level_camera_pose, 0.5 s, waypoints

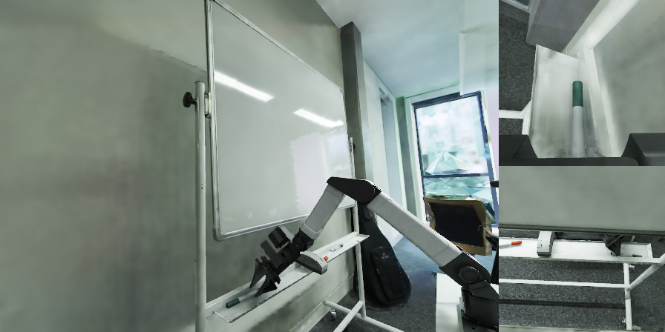R 10 362 730, -82 54 -19, -51 -54 67, 33. Camera 392, 0 -10 100, 100 3 0
R502591433418554481449446567033

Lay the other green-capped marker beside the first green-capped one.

R502592431418554481448446566000
